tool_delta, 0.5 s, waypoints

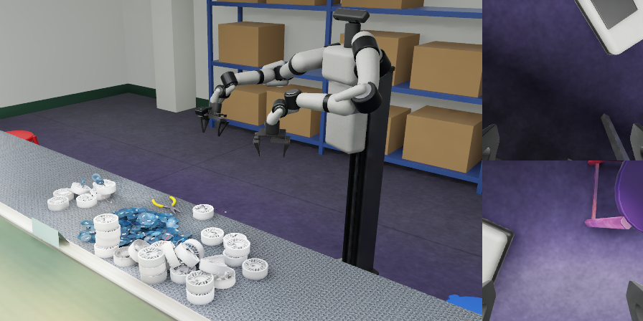R -135 667 2203, -16 97 -20, -79 -1 62, 89. L 118 643 1837, 2 99 13, 99 0 -13, 90. Base. Camera 824, 0 34 94, 100 0 0

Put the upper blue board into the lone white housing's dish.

R500500500499500500500 L499500500500500500499 B525499509
